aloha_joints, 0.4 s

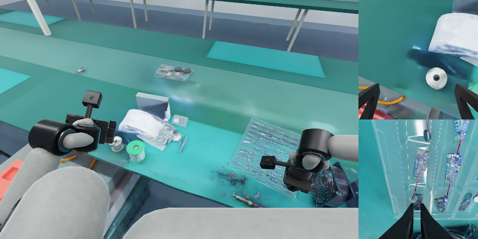R joints -41 69 -74 -115 22 63 -24, 318 -318 14, -9 -16 -98, 85 -52 0, 8. L joints 26 46 32 -149 55 69 19, 454 330 166, 73 14 -66, -2 -97 -23, 89. Torso joints 627. Base. Camera 64 63 599, 70 0 -71, 0 -100 0
[0.451, 0.795, 0.558, -2.606, 0.955, 1.199, 0.337, 0.99, -0.721, 1.212, -1.298, -2.005, 0.380, 1.105, -0.413, 0.09, 0.627, 0.000, 0.000, 0.000]

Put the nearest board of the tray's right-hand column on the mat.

[0.451, 0.795, 0.558, -2.606, 0.955, 1.199, 0.337, 0.99, -0.755, 1.232, -1.300, -2.026, 0.380, 1.105, -0.440, 0.05, 0.627, 0.000, 0.000, 0.000]
